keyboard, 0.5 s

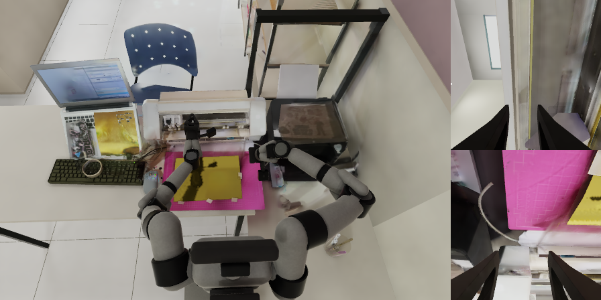R 161 1020 568, -4 91 41, -100 0 -9, 46. L -142 982 754, -6 -1 100, 0 100 1, 27. Camera 1206, 1 86 51, 100 -2 0

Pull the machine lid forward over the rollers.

L> d1 f2 w8
